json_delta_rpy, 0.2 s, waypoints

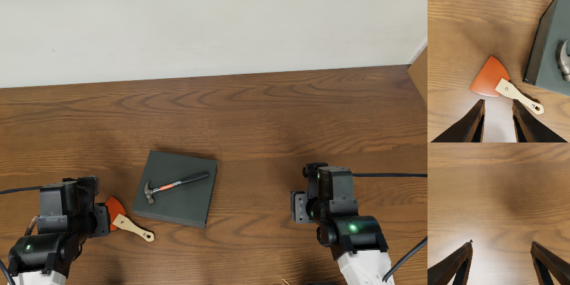R 237 -257 156, 49 -2 -87, -3 -100 0, 60. L 237 255 156, 49 0 -87, 3 -100 1, 26. Camera 42 -17 870, 46 -3 -89, -7 -100 0

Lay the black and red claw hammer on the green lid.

{"right": {"position": {"x": 0.0, "y": 0.0, "z": -0.1}, "rotation": {"roll": 0.2, "pitch": 0.2, "yaw": 0.2}}, "left": {"position": {"x": -1.1, "y": 1.5, "z": -0.1}, "rotation": {"roll": 0.6, "pitch": -0.5, "yaw": 0.8}}}
